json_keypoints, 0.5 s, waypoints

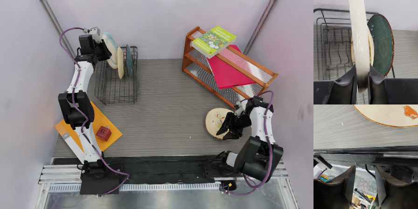R 143 -291 126, 11 42 -90, -43 -80 -42, 36. L 585 285 255, 87 -22 -45, -10 -95 29, 12. Camera -194 16 980, 52 1 -85, -2 -100 -2
{"right": {"points": [129.2, -341.0, 234.1, 155.2, -268.5, 137.8, 130.8, -313.3, 114.0]}, "left": {"points": [480.8, 311.9, 308.7, 583.4, 270.0, 259.8, 586.4, 300.3, 250.6]}}

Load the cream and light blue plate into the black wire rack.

{"right": {"points": [129.2, -341.0, 234.1, 155.2, -268.3, 138.0, 130.6, -313.4, 113.9]}, "left": {"points": [494.3, 308.4, 249.6, 590.6, 274.4, 185.9, 592.3, 293.8, 181.2]}}
